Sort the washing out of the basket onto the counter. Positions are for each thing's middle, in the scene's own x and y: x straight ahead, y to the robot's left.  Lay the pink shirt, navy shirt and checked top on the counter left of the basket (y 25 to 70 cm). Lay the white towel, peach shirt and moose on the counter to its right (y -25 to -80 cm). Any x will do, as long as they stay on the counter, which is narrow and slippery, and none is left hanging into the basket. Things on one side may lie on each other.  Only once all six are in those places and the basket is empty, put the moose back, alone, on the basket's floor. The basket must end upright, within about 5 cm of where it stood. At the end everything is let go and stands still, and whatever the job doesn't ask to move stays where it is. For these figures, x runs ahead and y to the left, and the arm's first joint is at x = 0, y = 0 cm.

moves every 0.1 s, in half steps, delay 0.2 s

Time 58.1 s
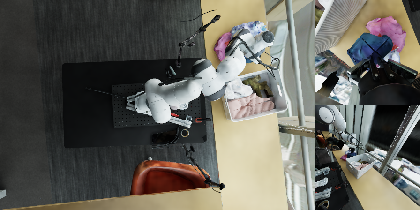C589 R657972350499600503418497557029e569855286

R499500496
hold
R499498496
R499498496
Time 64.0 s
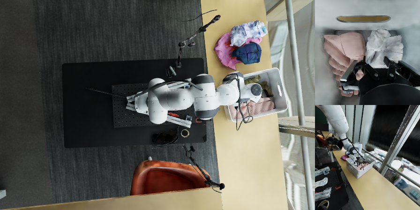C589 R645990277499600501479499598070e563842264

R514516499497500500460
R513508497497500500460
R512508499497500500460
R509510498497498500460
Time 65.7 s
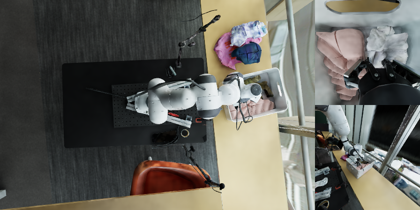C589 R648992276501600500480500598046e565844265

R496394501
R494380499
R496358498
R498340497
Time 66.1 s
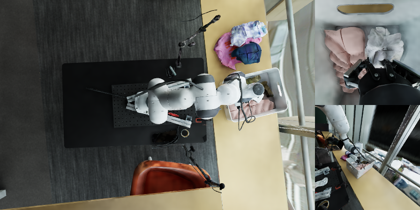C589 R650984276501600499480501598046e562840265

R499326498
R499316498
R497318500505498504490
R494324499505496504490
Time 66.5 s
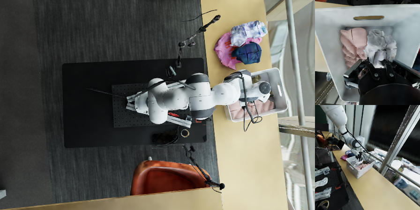C589 R653964275502600497481503598046e554834264

R492350499506496505490
R490374500506496505490
R487416503506496505490
R485448507506496505490
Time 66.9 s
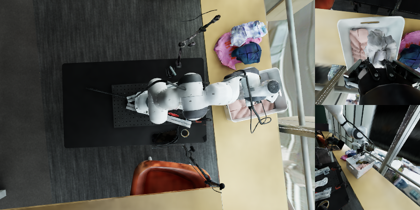C589 R655942274502600497481503598046e546829264

R483468508506494505490
R480476507506494505490
R482478509508494504490
R483476508508496504490
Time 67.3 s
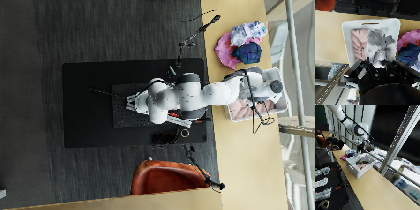C589 R656939273502600497481503598046e544828264

R485476504505496504490
R488478501
R491486502
R497494502
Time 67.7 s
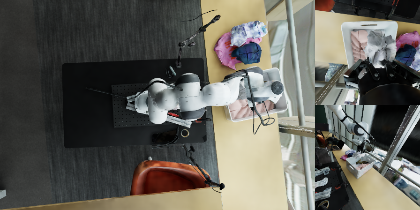C589 R654937274500600500479500598046e543827263

R498502501
R499508498
R499508498
R499508498
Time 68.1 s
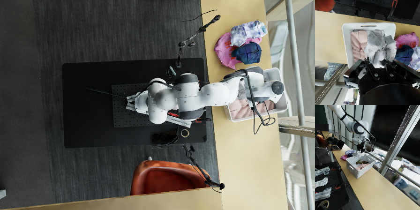C589 R653935275500600500479500598046e542827263

R499508498
R500506500
R502504499
R503504500
R504502499
R504502499
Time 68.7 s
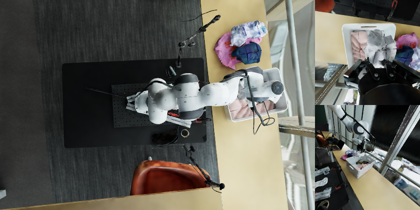C589 R653936274499600500479500598046e542827263

R504502499
R504502499
R504502499
R504502499
R504500499
R504500499
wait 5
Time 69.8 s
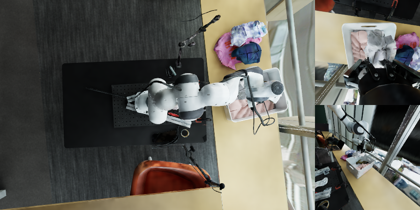C589 R653936274500600500479500598046e542827263

R504500469
R505500438499500498490
R509500387498500497490
R511500353496500495490
R510500326496498495490
R510502316496498495490
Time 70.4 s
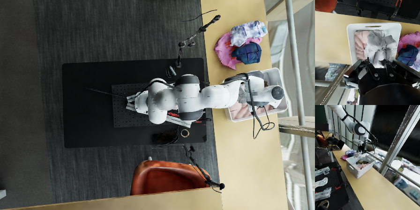C589 R655936262501600499481501598046e542827261

R510502316495498496490
R514502321495496496490
R521506323496496495490
R526510324496496495490
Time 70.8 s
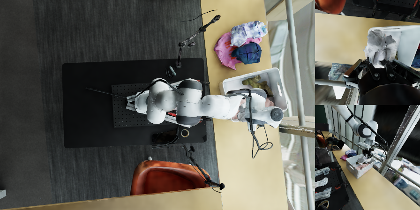C589 R655936232504600497482504598046e543828255

R531522323496496495490
R532534325496496495490
R536552329
R537566331499498496490
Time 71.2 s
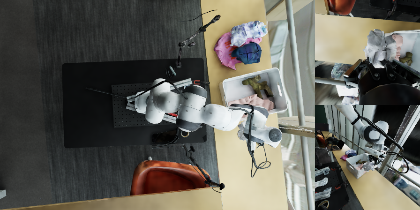C589 R656938204506600494482507598046e547831248

R538578335498498494490
R539588334498498494490
R539592337496496495490
R540594336496496495490
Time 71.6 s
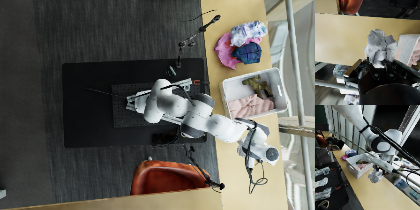C589 R658948179508599492483509598046e555840239

R543592336498496494490
R544592333497498492490
R544588343498498494490
R543586356498498494490
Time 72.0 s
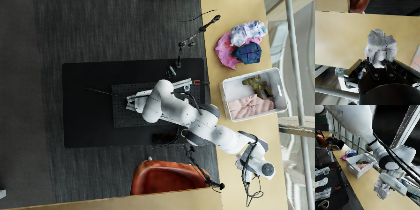C589 R659962154510599490484512598046e563853227

R545586378501496494490
R541586396502496496490
R537580424503496498490
R534574446504496499490
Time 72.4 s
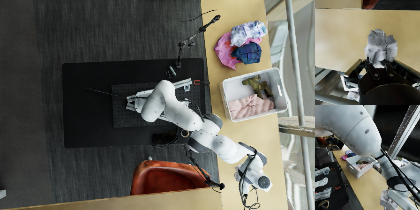C589 R661975134512598487484515598046e568871217

R530568470504496499490
R527562487506496498490
R522542496506496498490
R516524501506496498490
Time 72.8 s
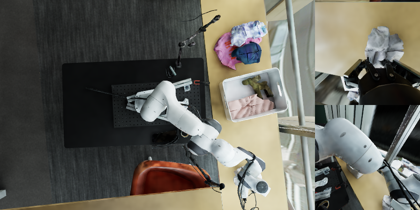C589 R663987127512598487484515598046e570885212

R511508504504496499527
R509500506504496499527
R506498508507498500527
R506500508507498500522
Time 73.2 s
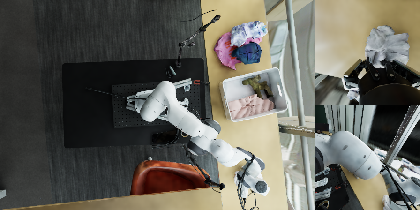C589 R664990126513598486484516597052e570891211

R504502505506498501513
hold
hold
hold
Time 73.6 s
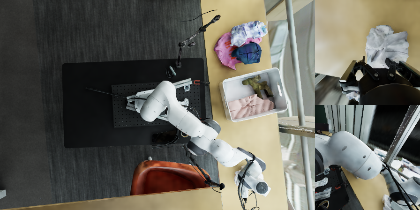C589 R665989127513599489483513598074e570892211

hold
hold
hold
hold
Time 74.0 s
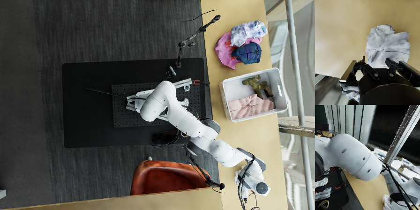C589 R665990127513599489483513598074e570893210

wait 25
R500470503
R500438503
R498406517
R494388535
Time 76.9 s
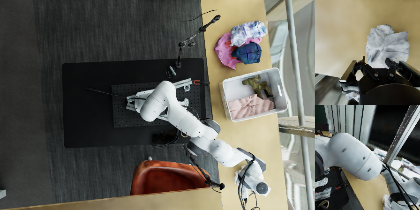C589 R666988127513599489483513598074e570890211

R487396578502500503510
R480412619504498505510
R473432656503498508508
R471442676503498508500
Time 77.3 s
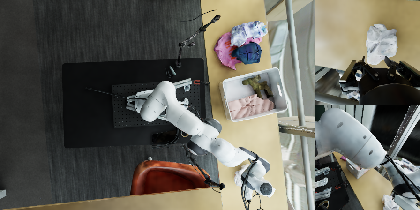C589 R667971137513599491481511598084e569874217

R467448681500498507500
R465446678498498507500
R463444672496498505500
R465442668495498504500
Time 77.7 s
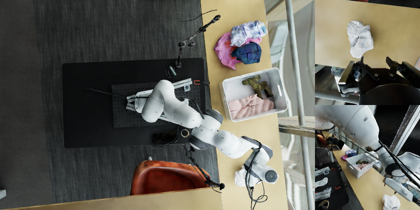C589 R666964162509599496479506598084e566857227

R467444664495498504500
R473446662495498504500
R477452664497498502500
R482458665
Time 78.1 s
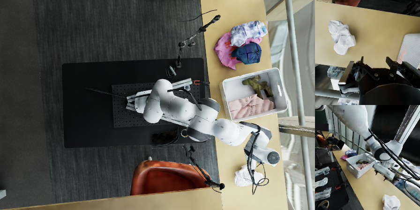C589 R662956189505600498477503597084e560843239

R484466666497498502500
R485472665497496502500
R488480665497496502500
R489486664497498502500
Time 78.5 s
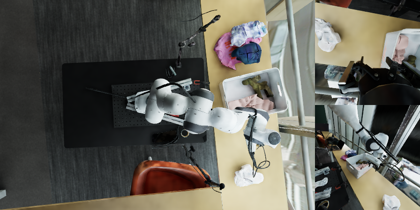C589 R659951217503600500475501597084e554835249

R493492662495498504500
R494494660495498504500
R498518635497498502500
R502540612
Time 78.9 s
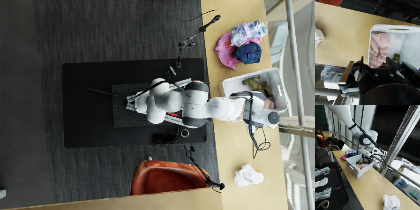C589 R656951245500600502473498596084e550831256

R510574566
R520600533495502496500
R530610507494502495500
R539612495495500494500
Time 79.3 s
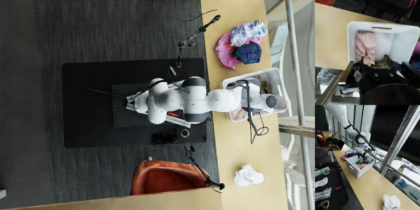C589 R651960262497600502472497596084e552833260

R542580493495500494500
R544548492494500492500
R547520492496500491500
R547504492496500491500
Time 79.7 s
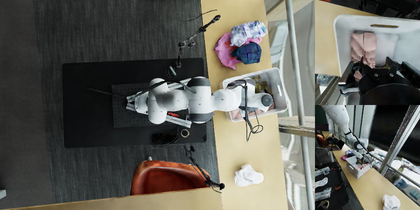C589 R650972262496600502472497596084e556836260

R547500492496500491500
R545500493496500491500
R540502492495500494500
R529506495
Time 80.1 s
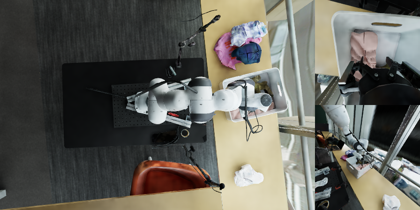C589 R652971262498600501472498596084e558837260

R519510498
R510508500
R503506500
hold
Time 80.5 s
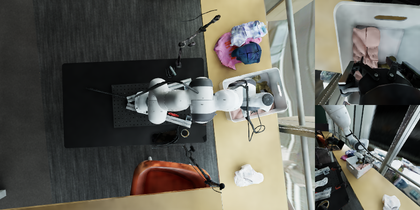C589 R656972261500600500472500596084e559838260

R496496501
R496494501
R496494501
R496494501
R496494501
R496494501
R496494501
R494494499
R494496499
R494498499
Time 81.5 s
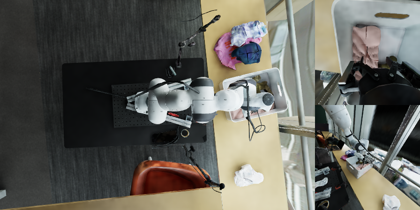C589 R656972261500600500472500596084e560839260

R493500498
R493500498
R493500498
R493522500
R492542503
R495560504500498500500
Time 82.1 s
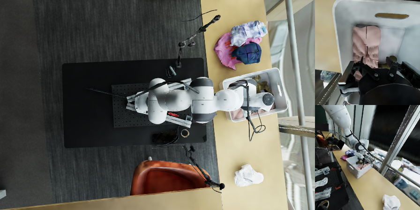C589 R656972261500600500472500596084e560839260

R501574504
R508580504
R511582501
R516578501
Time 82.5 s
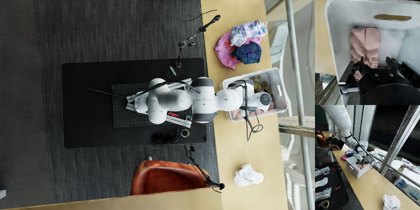C589 R654979262499600500472500596084e562840260

R517574499
R518572501
R521570501
R523554500
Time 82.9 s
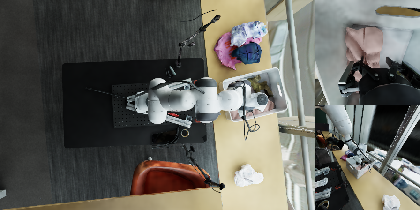C589 R653988262499600500471500596084e566844260

R524540499
R524528499500498497460
R523522497500498497460
R523522497500498497460
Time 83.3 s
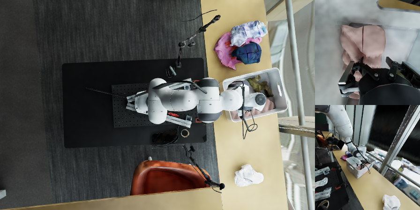C589 R653992262499600500471500596082e568847260

R520524500502500499460
R515524503502500499460
R512524503503500500460
R508518504503500500460
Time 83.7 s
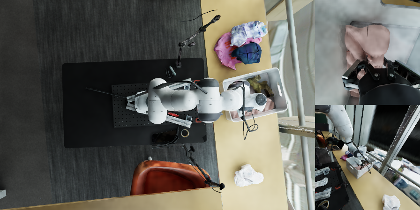C589 R654992261500600499471501596054e569847260

R507516502501500502460
R504514502501500502460
R504514502
R503512500
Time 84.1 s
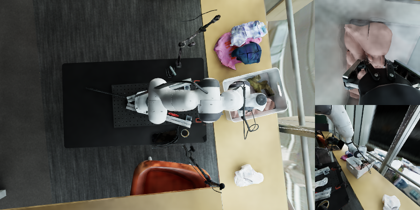C589 R655993262500600499471501596053e569848260

R503512500
R501512502
R501488502
R501464502
R501440502
R497418500
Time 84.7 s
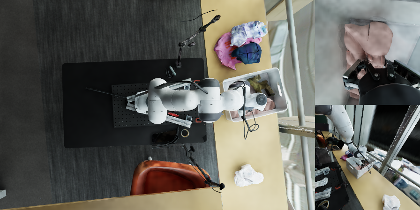C589 R656993262500600499471501596053e569848260

R494398502
R491384502
R489360506
R487342510
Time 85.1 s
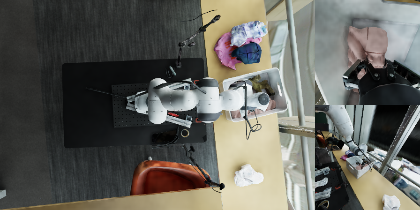C589 R658985262501600499471501596053e566844260

R487324513
R485314514
R484312515
R482312516
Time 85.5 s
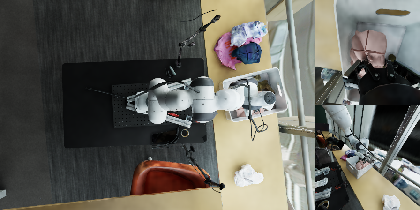C589 R659965262501600498471502596053e558837261

R482316519
R483318521507500502490
R483326521507500502490
R486330521507500502490
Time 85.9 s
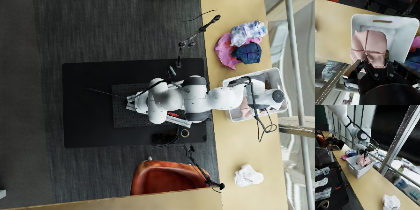C589 R660941263501600497471503596053e549831261

R485354519505500504490
R485374519505498504490
R482414519506498505490
R481448517506498505490
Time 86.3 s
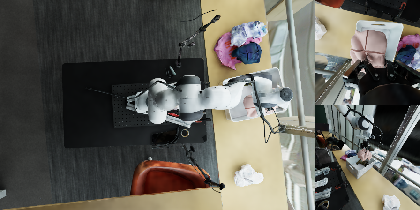C589 R661920263502600497471503596053e543827261

R481470515508498504490
R481478515508498504490
R481478515508498504490
R481478515505498504490
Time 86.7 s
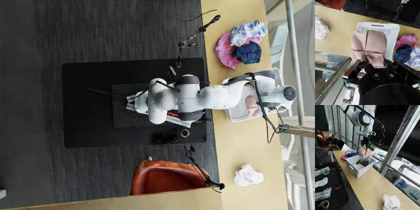C589 R661916264501600497471503596053e542827262

R483478511505498504490
R488480507
R492486503
R496494498
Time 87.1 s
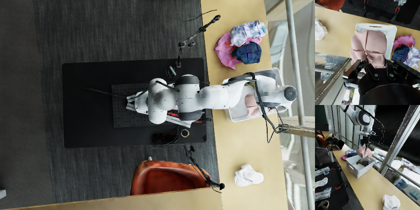C589 R659914266499600500471500596053e541827262

hold
R500506497
R500506497
R502506499
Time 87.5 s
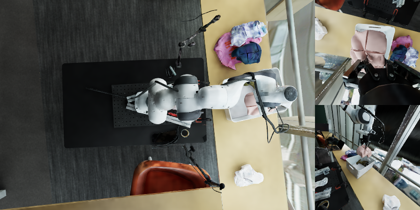C589 R659913266500600500471500596053e540826262

R500506500
R500506500
R500506500
R500506500
